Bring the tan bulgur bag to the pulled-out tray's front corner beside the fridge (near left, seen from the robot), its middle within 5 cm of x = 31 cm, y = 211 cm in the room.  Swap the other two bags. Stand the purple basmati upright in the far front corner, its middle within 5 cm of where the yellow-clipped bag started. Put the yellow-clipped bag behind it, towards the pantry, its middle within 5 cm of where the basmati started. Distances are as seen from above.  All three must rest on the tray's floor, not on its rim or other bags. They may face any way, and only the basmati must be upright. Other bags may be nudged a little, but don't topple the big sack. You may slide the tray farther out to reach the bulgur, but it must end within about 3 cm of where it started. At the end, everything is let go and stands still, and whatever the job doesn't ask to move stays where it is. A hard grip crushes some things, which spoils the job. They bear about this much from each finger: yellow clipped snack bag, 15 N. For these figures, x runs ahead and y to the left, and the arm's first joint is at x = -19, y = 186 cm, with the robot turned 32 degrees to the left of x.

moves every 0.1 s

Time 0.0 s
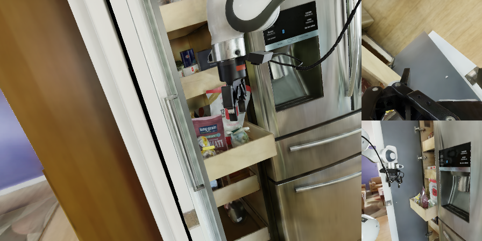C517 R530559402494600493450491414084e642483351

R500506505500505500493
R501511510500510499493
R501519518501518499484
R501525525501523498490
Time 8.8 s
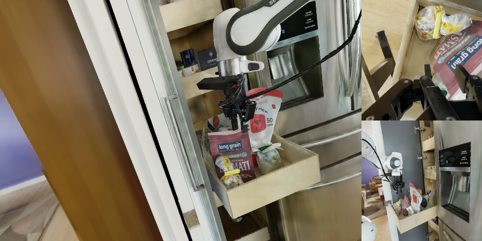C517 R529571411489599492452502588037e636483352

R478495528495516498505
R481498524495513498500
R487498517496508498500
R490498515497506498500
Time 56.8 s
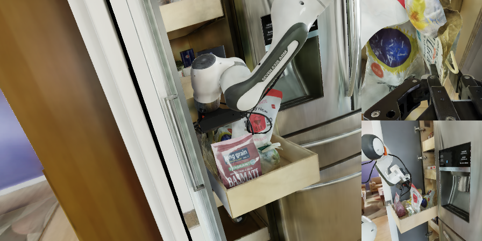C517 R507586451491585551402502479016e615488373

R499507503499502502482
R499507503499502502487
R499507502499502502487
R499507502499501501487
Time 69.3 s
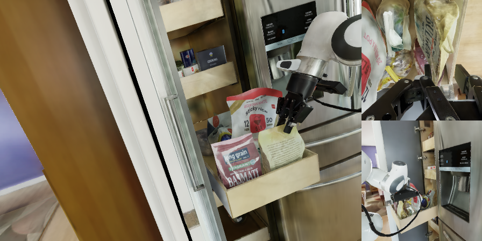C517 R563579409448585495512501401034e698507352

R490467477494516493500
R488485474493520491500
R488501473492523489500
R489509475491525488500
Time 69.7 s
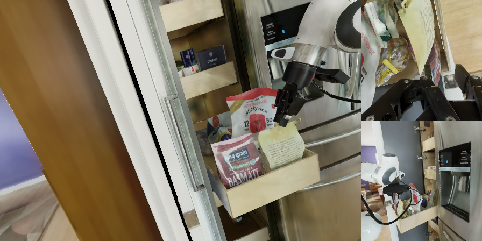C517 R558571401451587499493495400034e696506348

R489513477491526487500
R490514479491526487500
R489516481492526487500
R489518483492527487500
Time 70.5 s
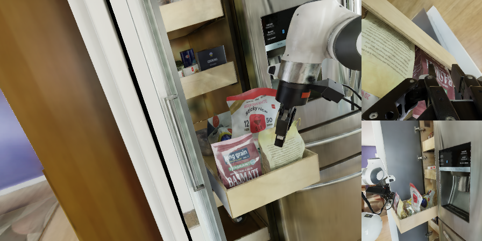C517 R551581388469595509443489419021e681496340

R485548493499529491486
R485550493499529492492
R485552493499528492486
R485554493499528492493
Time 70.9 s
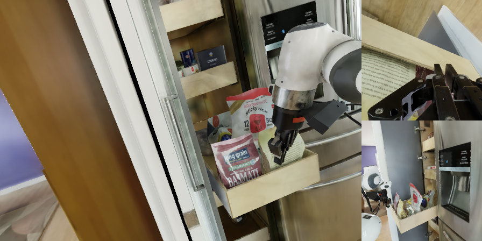C517 R548593384479596517422494438005e668490337

R487555498498521494493
R488556504498515495500
R492546506498509496500
R494539512498506497500
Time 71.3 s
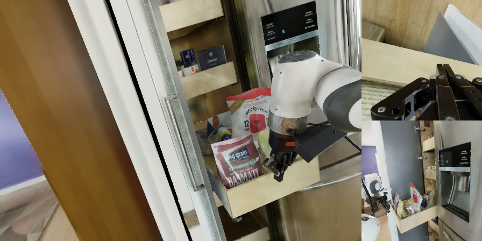C517 R545606384484597519413496450001e653486339

R494533517499503497500
R494524519500502498500
R494517520
R494512522
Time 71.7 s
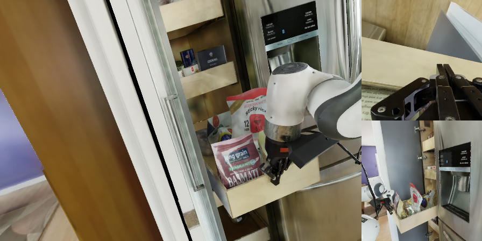C517 R543611389485597519412496452001e645484342

R493509525
R492508534
R490507545
R490507551
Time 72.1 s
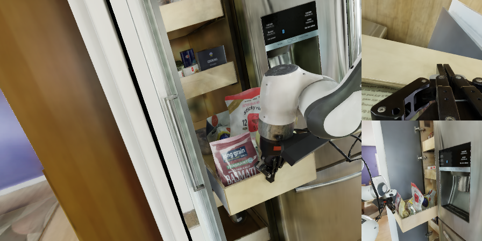C517 R541611395486597519412497453001e640483345

R488507558
R488507561
R488507562
R488507562
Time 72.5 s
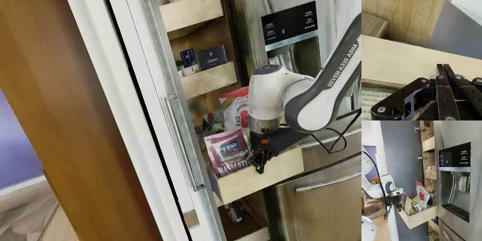C517 R538611408486597520412497453001e633483352

R488507562
R488507560
R488507559
R489507556
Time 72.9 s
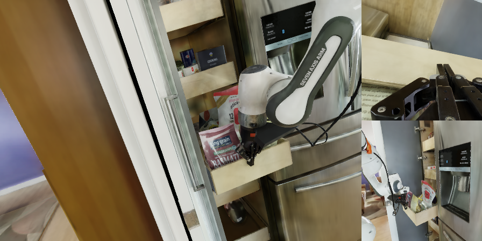C517 R535611423486597519412496454001e627483360

R491508550
R492508544
R495508534
R496508528
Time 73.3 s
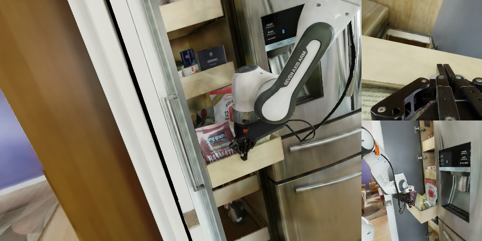C517 R532611433485597520411496454001e623484367

R497508524499498498500
R498508521499498498500
R499507520499498498500
R500507520499498497500
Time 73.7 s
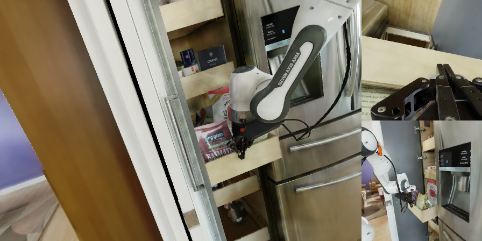C517 R531611436485597519412495453001e622485369

R501507521499499497500
R501507521499499497500
R501507519499499497500
R502507517500498497500
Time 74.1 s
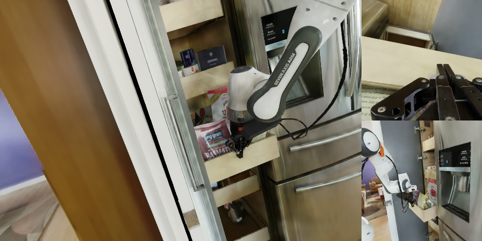C517 R530611439485597519411495454001e621486371

R503507514500498497500
R504507512499498497500
R504506510
R505506510
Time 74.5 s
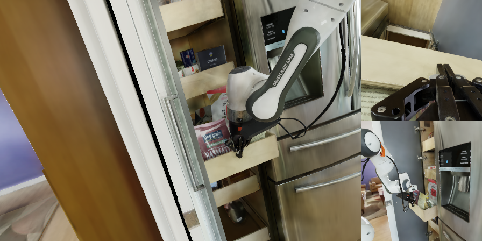C517 R530612440485597519412496453001e620486372

R504506509
R504505508
R502503505
R501501502
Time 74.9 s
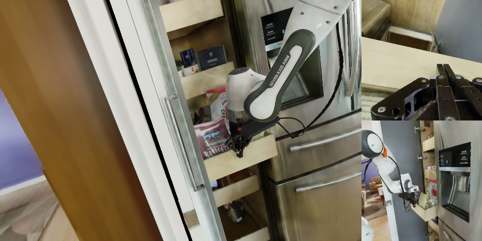C517 R530613443487597518412497452001e619487374

hold
R500499497
R500499496
R500499496
R500499496
R500499496
R500499496
R500499496
R500499496
R501488485503501501524
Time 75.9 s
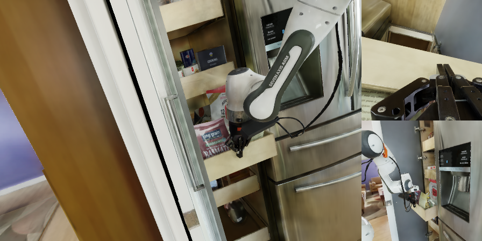C517 R530613443487597518412497452002e619486373

R503478475505501502524
R506464460508501502540
R510453448510502503540
R513454448510502502540
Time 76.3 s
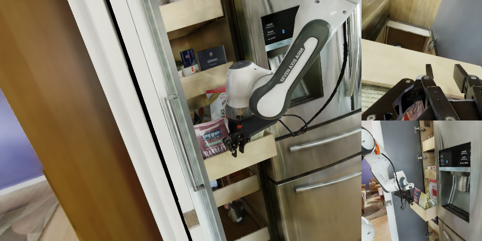C517 R528604433485596524413499451035e625484365

R517458453510503502540
R517473470507503501540
R516487484504503501536
R513497494502502500527
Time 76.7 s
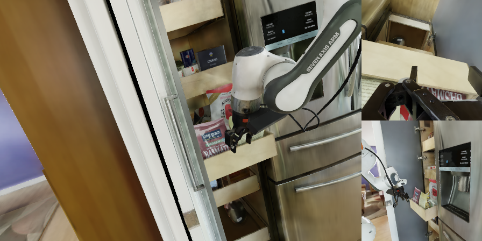C517 R530595424483594531413501451071e634483352

R509503498500502500518
R506504499500502500509
R505503500
R504502500
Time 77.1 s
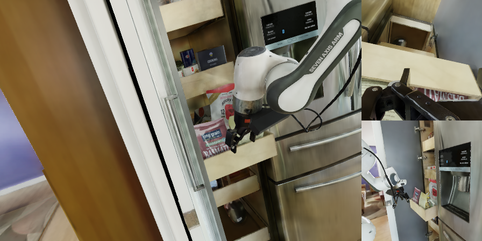C517 R532595423484594531412501452085e634483351

R502501501
hold
hold
hold
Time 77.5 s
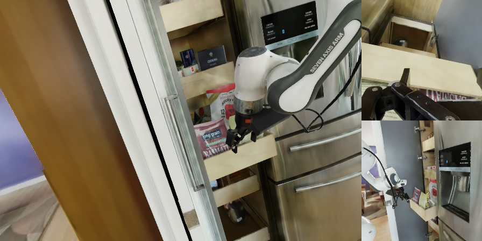C517 R533596424484594532412501453085e634483351

hold
hold
hold
hold
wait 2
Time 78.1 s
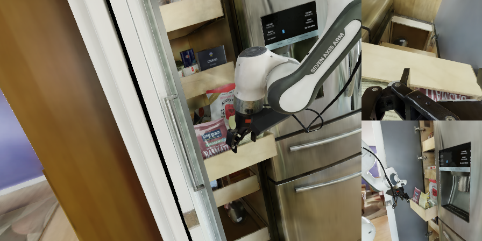C517 R532595424484594532412501453085e634483351

hold
hold
hold
hold
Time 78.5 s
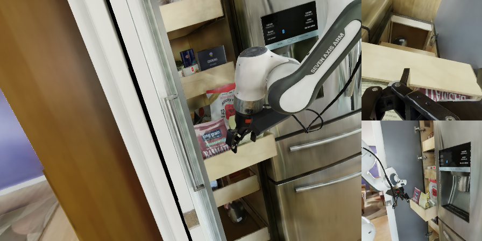C517 R532595424484593532412501453085e634483351

hold
hold
hold
hold
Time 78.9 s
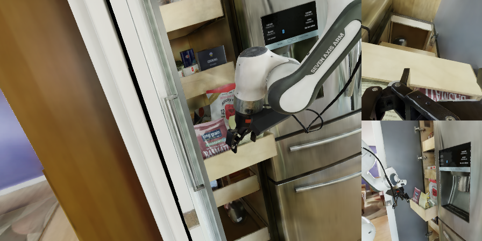C517 R532595424484593532412501453085e634483351

done
